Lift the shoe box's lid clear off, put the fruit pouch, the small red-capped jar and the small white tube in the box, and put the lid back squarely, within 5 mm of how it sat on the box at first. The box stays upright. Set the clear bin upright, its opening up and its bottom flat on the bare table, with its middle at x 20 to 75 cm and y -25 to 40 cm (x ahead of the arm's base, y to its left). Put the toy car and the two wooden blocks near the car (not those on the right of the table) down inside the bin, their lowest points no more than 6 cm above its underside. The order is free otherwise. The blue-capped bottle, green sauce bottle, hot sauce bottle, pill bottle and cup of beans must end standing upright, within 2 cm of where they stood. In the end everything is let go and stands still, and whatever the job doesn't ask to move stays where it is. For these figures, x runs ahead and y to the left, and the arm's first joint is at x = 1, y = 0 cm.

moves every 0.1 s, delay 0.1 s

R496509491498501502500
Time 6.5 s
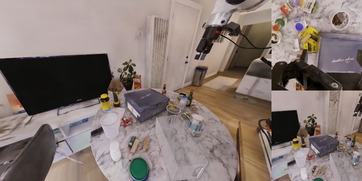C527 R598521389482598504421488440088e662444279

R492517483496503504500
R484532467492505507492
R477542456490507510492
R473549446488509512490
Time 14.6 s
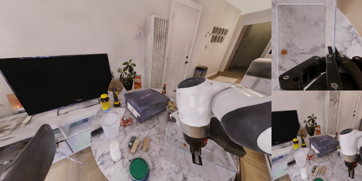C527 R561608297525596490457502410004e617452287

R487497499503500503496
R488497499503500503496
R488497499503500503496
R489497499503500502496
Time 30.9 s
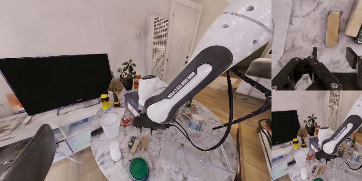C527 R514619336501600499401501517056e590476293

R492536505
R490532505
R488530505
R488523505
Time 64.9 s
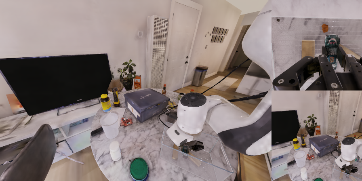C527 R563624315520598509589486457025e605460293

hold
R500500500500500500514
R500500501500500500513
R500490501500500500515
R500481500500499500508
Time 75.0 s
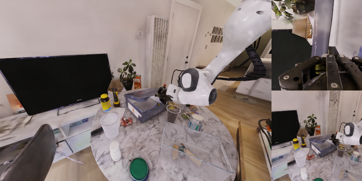C527 R537579394452539579523592469003e618457309

R474450531501498506497
R469468545497499504497
R464486560495499502498
R460501569494499501498
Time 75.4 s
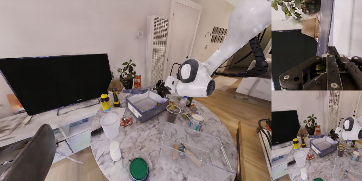C527 R533570401451538579519592467002e619457310

R457513573493499500498
R454520574492499500498
R453522573492498500498e473557557
R454521572492499500498e476562556
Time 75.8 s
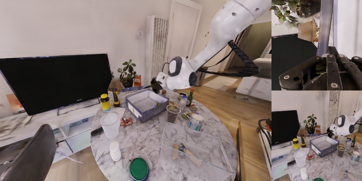C527 R525575419453545576520589459002e613466320

R461523557494499501498
R468526543496499502498
R474524527498498503498
R479521517499498503498
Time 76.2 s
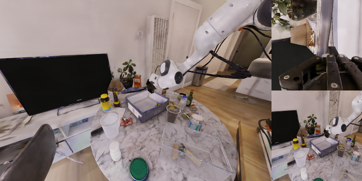C527 R520586430455550574521586454002e608478330

R482513513500498503498
R485508511501498503497
R488505509501498503497e504513514
R490503508500498503497e505511513
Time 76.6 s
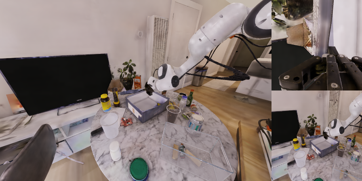C527 R518590432454550574521586454002e607482333

R491502507
R492501506
R492501506
R492501506
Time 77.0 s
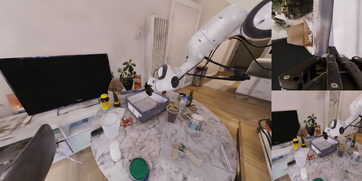C527 R517590432454550573520587454002e607483334

R492500505
R494499504
R496498502
R497497501
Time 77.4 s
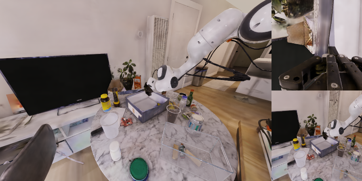C527 R516591434452549573520587455002e608485336

R499497500
R500497499
R500497499
R500497499
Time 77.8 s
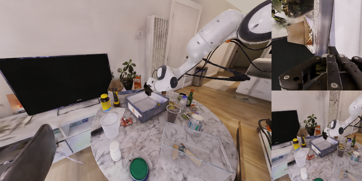C527 R515591434452549573520587455002e608486336

R500497499
R501498499
R501498499
R501498499
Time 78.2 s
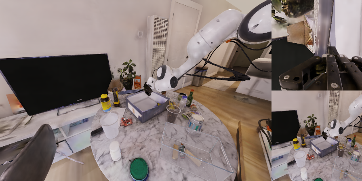C527 R515591434452549573519587454002e608486336

R501498499
R501498499
R501498499
R501498499
R501498499
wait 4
R502499500501501499532
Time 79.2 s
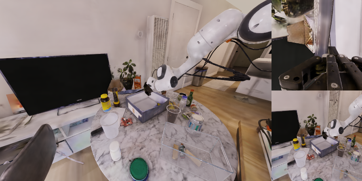C527 R515590434451549572519587454002e608485336

R502499499501501499532
R508494492501501499530
R513489484500502500520
R529489487497512501514
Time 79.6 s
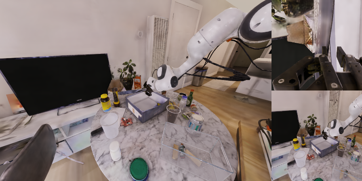C527 R516590432452550572520586454033e608483334

R543490493494521502500
R558495503491533501507e508473483
R548497505494527499505
R554502509492531498500
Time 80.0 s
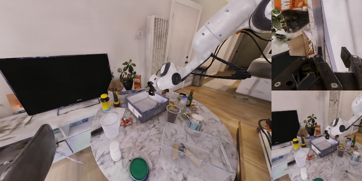C527 R528588431468556577504581442042e610477331

R542504507494523498500
R552506510490529499500
R563507513486534500500
R576509516479538503508
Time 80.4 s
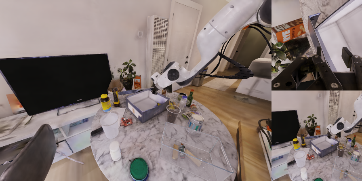C527 R542589434490564576482574435043e613474330

R584510516474538507508
R589511517468533512510
R589511516465529517500
R585516515463524522511
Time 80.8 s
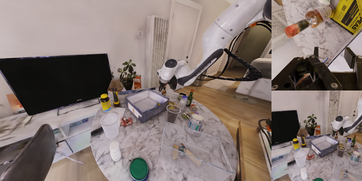C527 R567591440508583555447550432056e623471334

R579521514463520527506
R559542514468515525506
R541561514473511522500
R513568512482505515500e525552543
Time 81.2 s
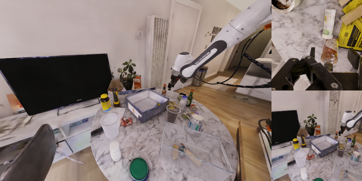C527 R589596444497596528426516435062e640472342

R492567513489502510500e507555539
R482546512494499506500
R481526511497498504500
R486511511499498503500
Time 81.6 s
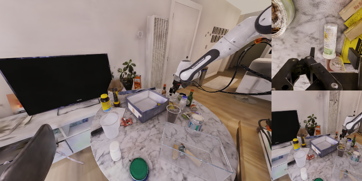C527 R592614445489598517422502438063e645482350

R491504511499498503500
R494502509499498503500
R495504507499498502500
R496505505
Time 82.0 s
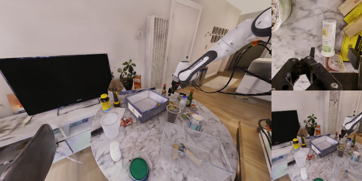C527 R590613447488598518422501438063e644485352

R498506503
R499504501
R501502500
hold
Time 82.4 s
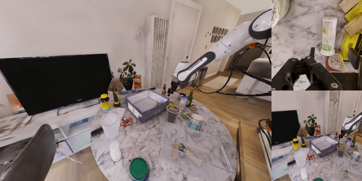C527 R589615448487598517423500436063e644486353

R502498499
R502498499
R501498498
R501499498
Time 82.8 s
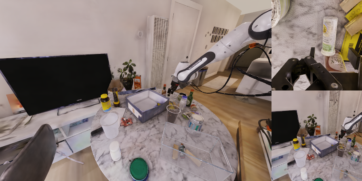C527 R590615448487598516423500436063e645487353

R501499498
R501499498
R501499498
R501499498
R501499498
R501499498
R501499498
R501499498
R501499498
R501499498
R501498499
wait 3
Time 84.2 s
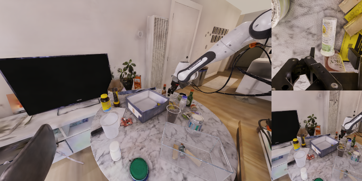C527 R590614448487598516423500436063e645486353

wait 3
R499508502
R498516503
R497523504
R494529506500499500500
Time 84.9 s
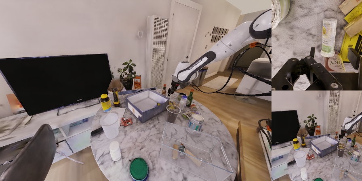C527 R590615447487598515423500436063e645486353

R492531509
R490531513
R489528515503498501500
R489526516503498501500
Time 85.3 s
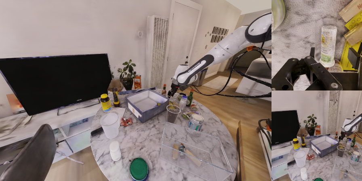C527 R590623446487598513423498436063e644490355

R490524517503499501500
R490523517504499501500
R491518516504499501500
R492514515504498501500
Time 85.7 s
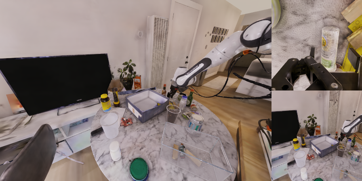C527 R589627447487598513423498436063e644494356

R492511513503498500500
R493508513503498500500
R493508512503498500460
R494509511503499500460
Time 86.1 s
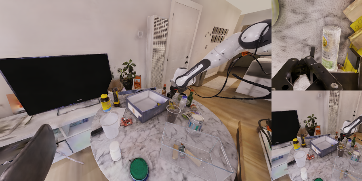C527 R589628448487598514423498436059e643496357

R494509509503499500460
R496507507502499501460
R497503505501500501461
R500500503501500501470
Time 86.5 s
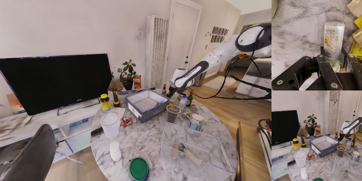C527 R587630450486598516424500435029e642498357

R500500500500500500470
R501499499500500500471
R503489496
R505480494
R510457489
R514436483
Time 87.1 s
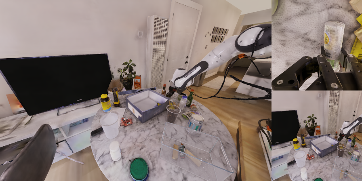C527 R587629451486598516424500435029e642497357

R511416473
R507405462
R484415452496502499490
R463430445495503498490
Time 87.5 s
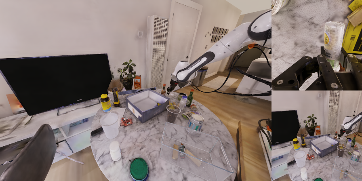C527 R586606450485597520424501435029e643484351

R443450442495505498490e472456462
R431465444495506498490e464470469
R427472449496507498490
R428474455496507498490
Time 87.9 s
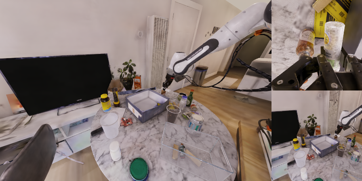C527 R564593437485597518423500436029e636475343

R431479461497508498490
R431484467497508498490
R445513474498507498490
R456541481498507497490
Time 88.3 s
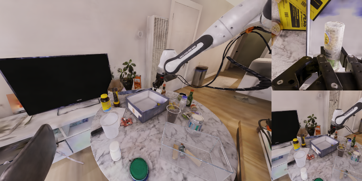C527 R540589426485597518421499439029e625476340

R477570490498505497490
R491587499499505498490
R498583505500504500490
R500572507500504500490
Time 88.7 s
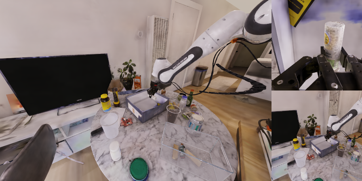C527 R535611422488598517420500441029e617486343

R499549506500503501490e485534509
R497531505500503500490
R496519504
R496514501
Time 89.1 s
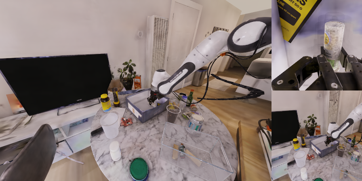C527 R536626423489598517419501441029e613497347

R497508501500503501490
R499504500499503501490
R499500500499503501490
R500498500499503501490
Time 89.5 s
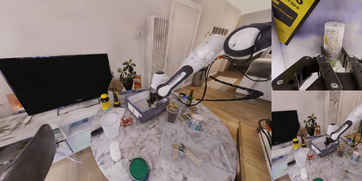C527 R535629424488598518420501441029e612500347

R500498499499503501490
R500498498499503501490
R500498498499503501490
R500498498
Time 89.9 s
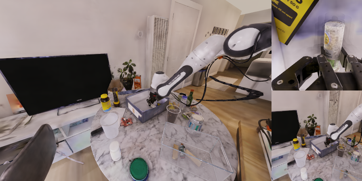C527 R535629424488598517419500442029e612500347

R501498498
R501498499
R501498499
R502498499
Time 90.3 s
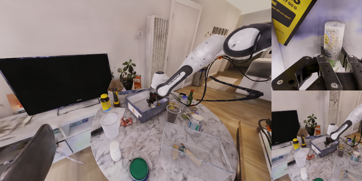C527 R534629424488598517418500443029e612500347

R502498499
R502498499
R501498499
R501498498
R501498498
R502499498
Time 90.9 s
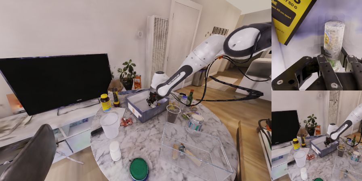C527 R534629424488598517418500443029e612500347

R502500498
R502500498
R501500498
hold
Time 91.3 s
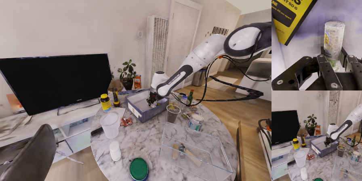C527 R535628424488598517418500443029e612499347

hold
hold
hold
hold
R500500501500500500515
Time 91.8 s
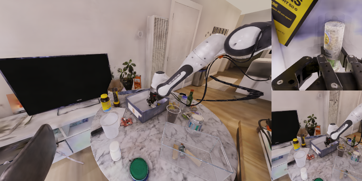C527 R535628423488598517418500443029e612499346

R500499501500500500515
R500488501500500500515
R500478501500500500508
R501463500
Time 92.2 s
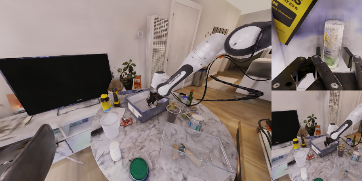C527 R534627424488598518418500443044e612498346

R502452497
R504435495
R505421493497499499500
R506411492497499499500
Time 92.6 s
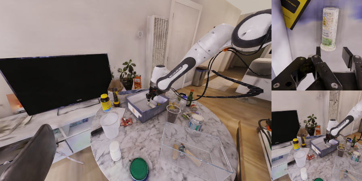C527 R533610426487597520417500444044e614488342

R508407492497498498500
R518410489496499499500
R527414488496501500500
R551442483494505502505
